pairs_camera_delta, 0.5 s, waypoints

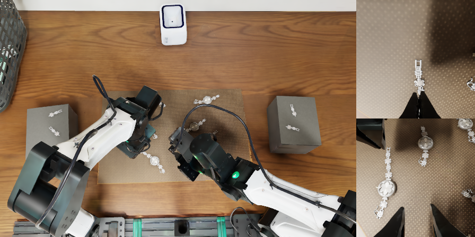R -1 94 845, -60 -16 79, 60 -74 30, 22. L -119 81 880, -4 37 93, 63 -71 31, 3. Camera 903, 3 -36 -93

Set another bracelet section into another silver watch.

R: position x=+176 y=-67 z=-31 rotation rx=-19.6 ry=+23.3 rz=+4.5 grip=+1 | L: position x=+38 y=-26 z=-11 rotation rx=+8.4 ry=+6.8 rz=+35.0 grip=-1
